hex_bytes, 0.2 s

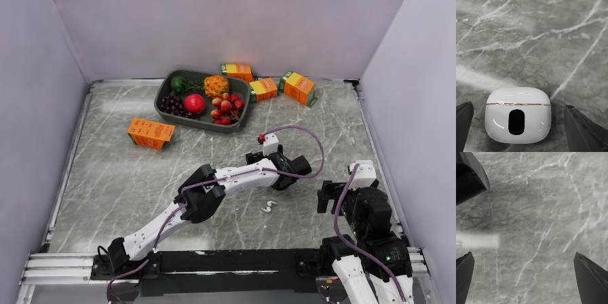R 306 762 351, -4 43 90, 100 1 4, 85. L 117 927 536, -31 48 82, 94 3 34, 75. Camera 961, 1 85 53, 100 -1 0

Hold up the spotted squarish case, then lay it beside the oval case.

8008008008008008000277E17FC81380080080022A
